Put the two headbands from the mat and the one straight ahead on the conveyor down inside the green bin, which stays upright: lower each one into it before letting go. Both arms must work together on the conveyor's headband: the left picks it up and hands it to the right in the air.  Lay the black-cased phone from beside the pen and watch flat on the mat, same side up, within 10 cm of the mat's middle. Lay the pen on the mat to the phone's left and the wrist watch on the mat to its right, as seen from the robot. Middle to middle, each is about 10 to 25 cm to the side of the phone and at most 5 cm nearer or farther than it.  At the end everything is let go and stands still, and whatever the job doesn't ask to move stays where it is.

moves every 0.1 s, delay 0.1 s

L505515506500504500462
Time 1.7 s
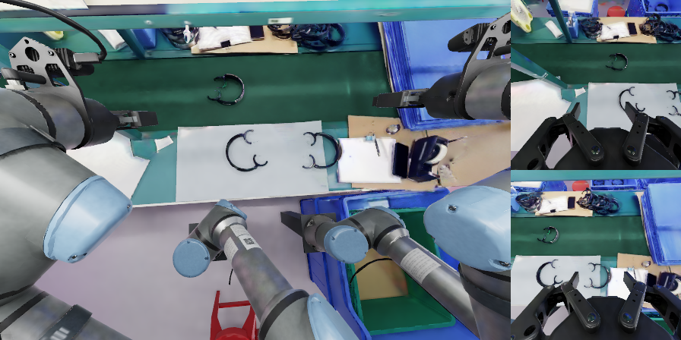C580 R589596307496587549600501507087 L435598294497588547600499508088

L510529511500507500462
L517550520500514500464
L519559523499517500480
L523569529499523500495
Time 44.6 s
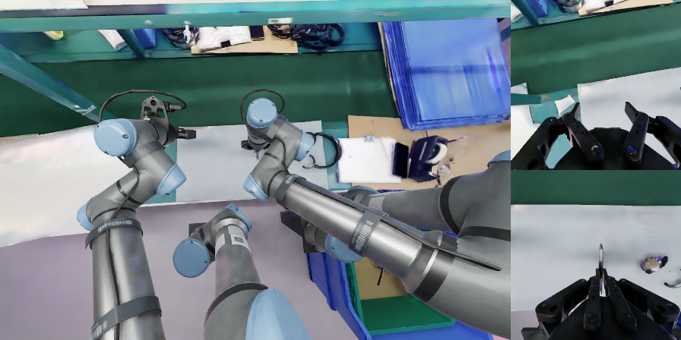C580 R507680300500600499600500508008 L437657312504590543599501489088

R433512494
R442523495
R465534497
R478537498
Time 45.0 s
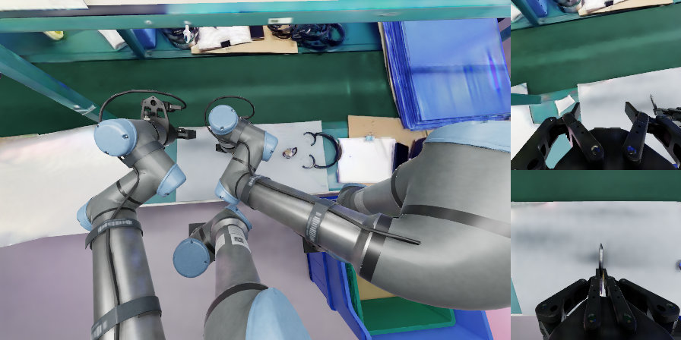C580 R483685298500600500600500507008 L437657312504590543599501489088

R493532499
R496527499
R500516500
R500511500
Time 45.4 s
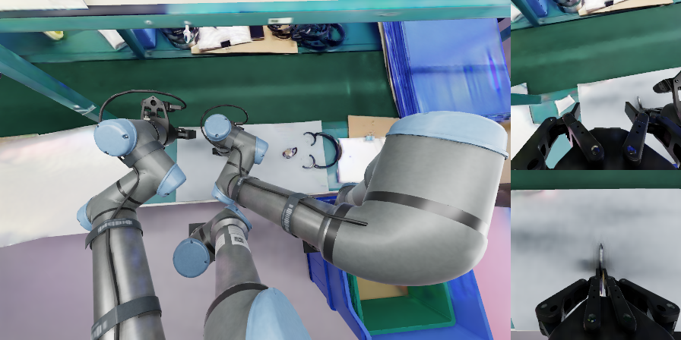C580 R479696298500600500600500507008 L437657312504590543599501489088

R501504500500500500518
R501502500500500500518
R501500500500500500518
R500500500500500500508
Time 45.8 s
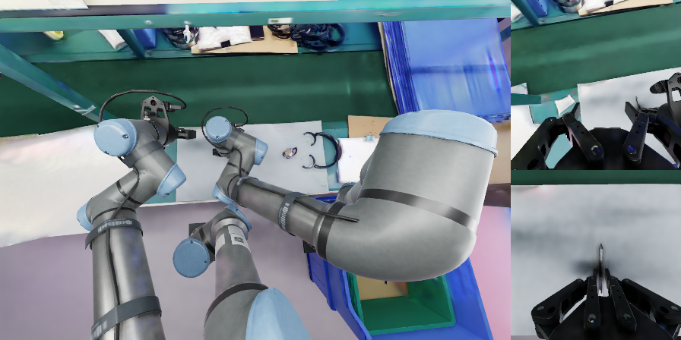C580 R480698298500600500600500507022 L437657312504590543599501489088

hold
hold
R501484500
R501469500
R516454501
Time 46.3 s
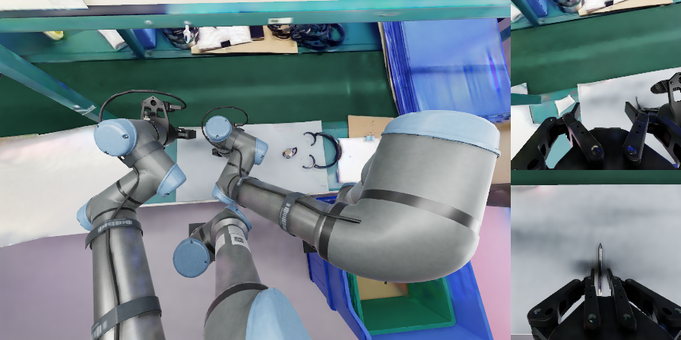C580 R480693297500600500600500507026 L437657312504590543599501489088

R531453502
R556467503500501500500
R567483504
R577496504500502500500
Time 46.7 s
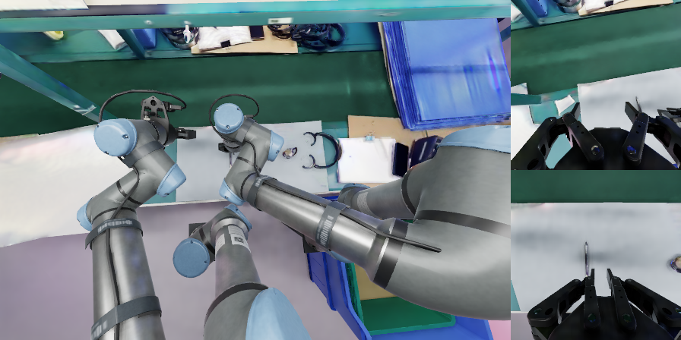C580 R493682298500600500600500506026 L437657312504590543599501489088

R576497505
R577498504500502500520
R577498505500502500520
R577498504500502500519
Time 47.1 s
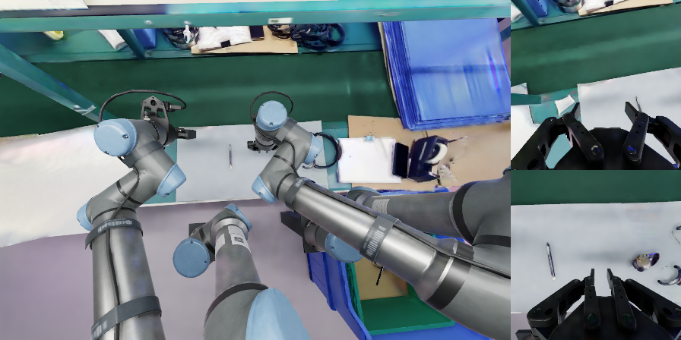C580 R521681300500600500600500504033 L437657312504590543599501489088

R577498504500502500506
R578497504
R577498504
R577498504500501500500
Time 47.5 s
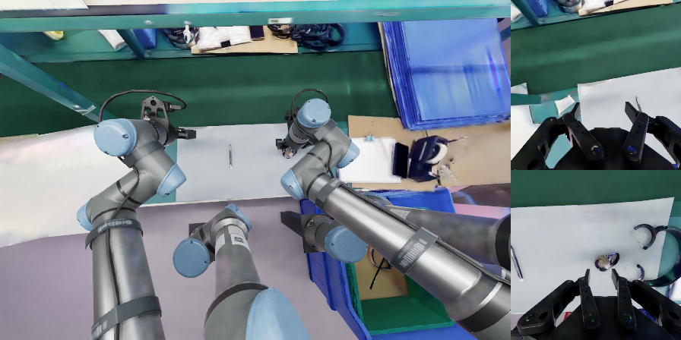C580 R548680301500600500600500502046 L437657312504590543599501489088

R577498503500502500500
R577498503
R577498503499502500500
R570499503
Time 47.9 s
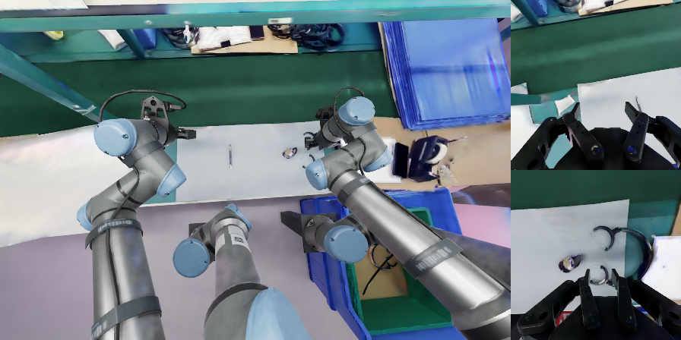C580 R576679303501600500600499500046 L437657312504590543599501489088

R564498504
R553499503
R548499503501501500500
R536499502
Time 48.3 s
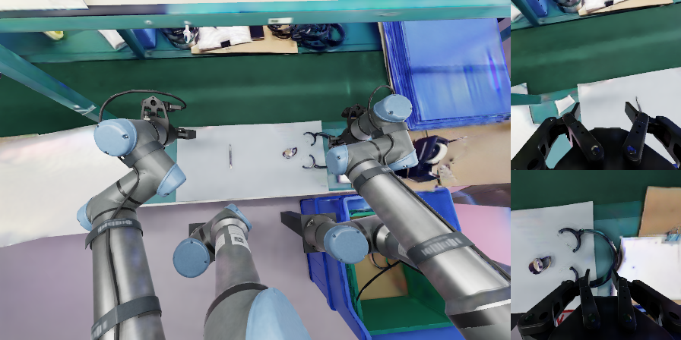C580 R598679304500600499600500499046 L437657312504590543599501489088

R529499503
R515499502
R507500501
hold
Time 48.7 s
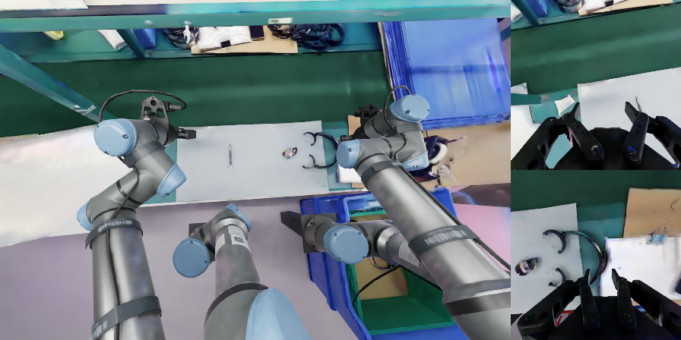C580 R608679304500600500600500499046 L437657312504590543599501489088

hold
R503514501500501501500
R506529501
R506539499
R503536499
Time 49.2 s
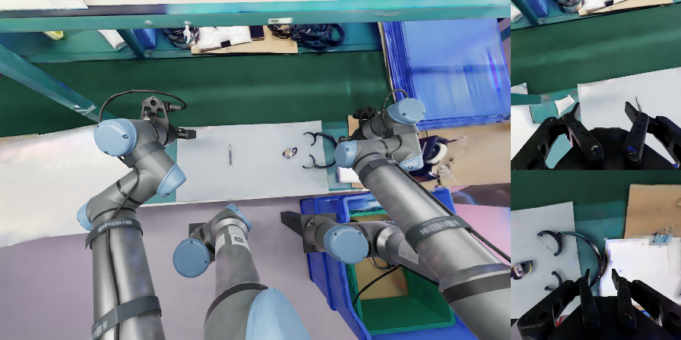C580 R609686305500600500600500498046 L437657312504590543599501489088

R501528499
R501522499
R501514499
R500510499
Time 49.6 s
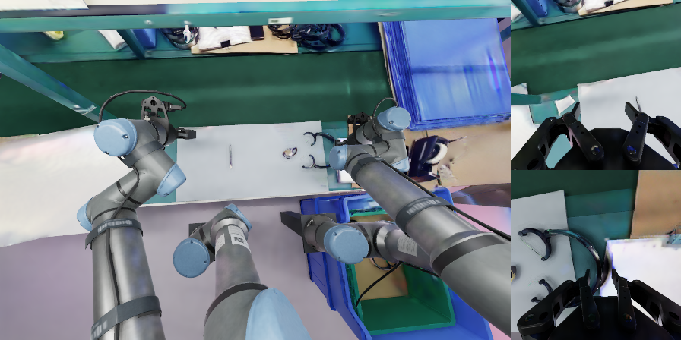C580 R609694305500600500600500498046 L437657312504590543599501489088

R500504499499501500460
R500502499499501500460
R500500500500500500460
R500500500500500500471
